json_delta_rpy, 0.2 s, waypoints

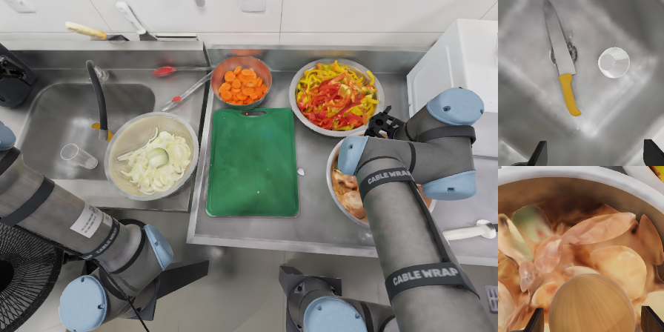R 413 -447 331, 0 0 -100, 82 -57 0, 87. L 573 712 408, 0 0 -100, -67 74 0, 88. Camera 152 -118 1020, 32 7 -94, 8 -100 -5

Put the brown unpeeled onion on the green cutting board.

{"right": {"position": {"x": 0.1, "y": 0.3, "z": 0.0}, "rotation": {"roll": -0.1, "pitch": 0.0, "yaw": 0.0}, "grip": 0.54}, "left": {"position": {"x": 0.0, "y": -0.1, "z": -0.1}, "rotation": {"roll": 0.1, "pitch": -0.1, "yaw": 0.0}}}
